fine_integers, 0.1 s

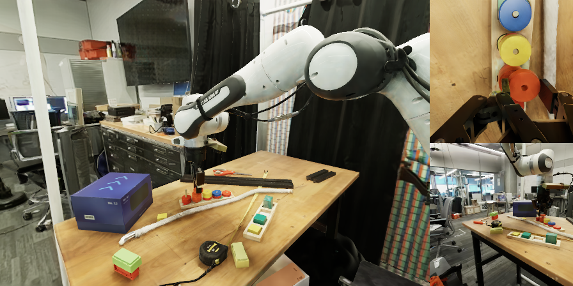R 699 28 69, -1 0 -100, -90 44 1, 36. Camera 115 474 432, 71 -66 -25, -68 -73 -3
69938,2798,6860,16550,-26566,-95,3555

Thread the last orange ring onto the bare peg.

71037,2832,6138,16567,-26690,7,56
